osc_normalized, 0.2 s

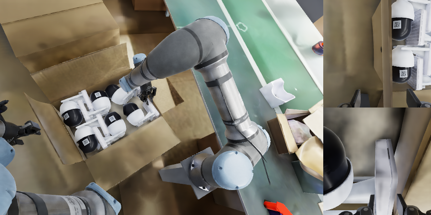R 486 -266 -271, -55 -9 -83, 21 -98 -3, 35. L 419 326 -19, 3 -17 -99, 16 -97 17, 67. Camera 133 44 736, 26 -33 -91, -41 -89 21

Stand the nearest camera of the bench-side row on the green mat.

[-0.009, 0.028, -0.004, 0.000, 0.000, 0.000, 0.20, 0.000, 0.000, 0.000, 0.000, 0.000, 0.000, -0.51]
